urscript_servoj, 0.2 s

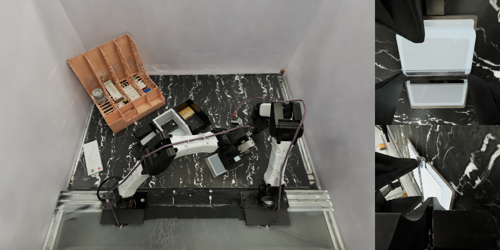R joints -4 125 71 -71 -51 -44, 235 -203 26, -31 80 -52, 22 -47 -86, 0. L joints -68 129 103 -40 0 0, 186 -159 34, 15 -37 -92, -92 -39 0, 92. Camera -182 10 962, 51 1 -86, 0 -100 -2
servoj([-0.0674, 2.1893, 1.2394, -1.2389, -0.8901, -0.7677]) # right
rq_move(255) # right
servoj([-1.1872, 2.2510, 1.7942, -0.6990, -0.0058, 0.0050]) # left
rq_move(0) # left

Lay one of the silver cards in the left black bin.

servoj([-0.0682, 2.1868, 1.2384, -1.2168, -0.8845, -0.7610]) # right
servoj([-1.1874, 2.2616, 1.7912, -0.6969, -0.0033, 0.0072]) # left
